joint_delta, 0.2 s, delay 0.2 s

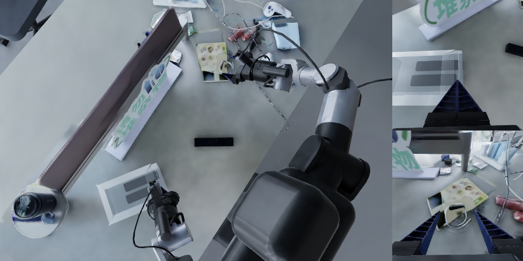R joints -20 -72 65 -64 -62 -25 -68, 415 -507 39, 85 9 -53, 11 -99 0, 87. L joints 1 23 -20 -123 20 65 94, 348 104 72, 54 -36 -76, -56 -83 0, 2. Camera 241 12 1249, 10 -15 -98, -83 -56 0

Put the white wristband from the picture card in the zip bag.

R486522518538518487522501 L500500500500500500500498
